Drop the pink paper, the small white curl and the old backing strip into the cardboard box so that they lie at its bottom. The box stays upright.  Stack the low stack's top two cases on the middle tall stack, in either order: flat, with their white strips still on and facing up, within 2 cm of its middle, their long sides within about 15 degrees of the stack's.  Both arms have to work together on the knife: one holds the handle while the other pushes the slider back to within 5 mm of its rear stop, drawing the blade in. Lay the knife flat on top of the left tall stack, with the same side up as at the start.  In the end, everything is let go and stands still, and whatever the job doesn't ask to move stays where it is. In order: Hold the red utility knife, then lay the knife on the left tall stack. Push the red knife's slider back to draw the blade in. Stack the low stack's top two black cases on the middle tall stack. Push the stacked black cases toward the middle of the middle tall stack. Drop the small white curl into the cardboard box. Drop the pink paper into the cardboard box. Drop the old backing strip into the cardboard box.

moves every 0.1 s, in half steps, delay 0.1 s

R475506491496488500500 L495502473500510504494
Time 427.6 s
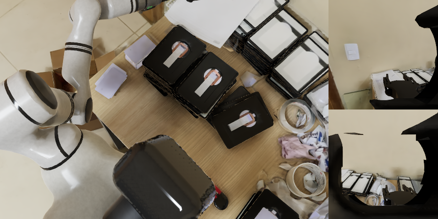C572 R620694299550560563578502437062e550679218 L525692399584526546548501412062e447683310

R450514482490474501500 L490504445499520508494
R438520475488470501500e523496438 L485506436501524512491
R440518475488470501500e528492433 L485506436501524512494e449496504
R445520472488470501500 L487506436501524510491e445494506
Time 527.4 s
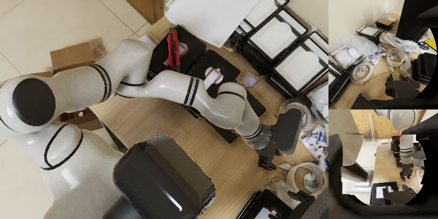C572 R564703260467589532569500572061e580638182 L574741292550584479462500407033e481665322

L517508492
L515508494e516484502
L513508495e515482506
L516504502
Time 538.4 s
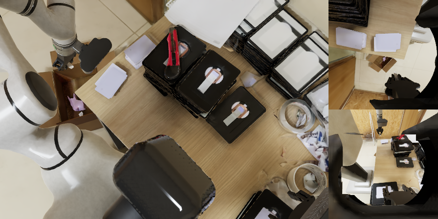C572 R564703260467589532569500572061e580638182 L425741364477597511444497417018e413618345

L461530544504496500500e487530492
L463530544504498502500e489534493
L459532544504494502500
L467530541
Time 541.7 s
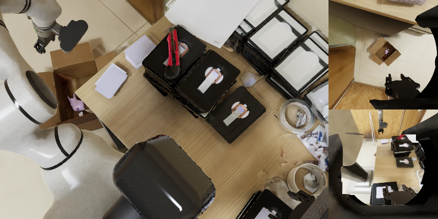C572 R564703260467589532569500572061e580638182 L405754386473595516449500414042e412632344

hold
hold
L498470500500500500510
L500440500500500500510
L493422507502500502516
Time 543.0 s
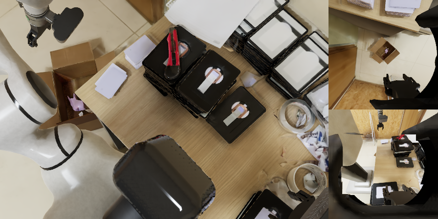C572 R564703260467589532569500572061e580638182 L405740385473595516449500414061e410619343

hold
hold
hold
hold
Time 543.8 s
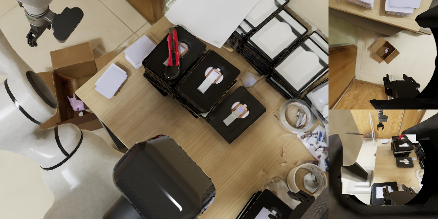C572 R564703260467589532569500572061e580638182 L405739386473595516449500414061e410619343

done
